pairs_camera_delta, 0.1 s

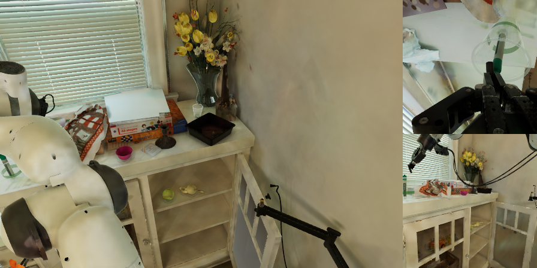R -688 27 902, -51 60 62, 15 77 -62, 9. Camera 718, 0 -82 -58

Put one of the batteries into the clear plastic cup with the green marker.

position x=+0 y=+13 z=+7 rotation rx=+0.4 ry=-1.1 rz=-1.0 grip=-9
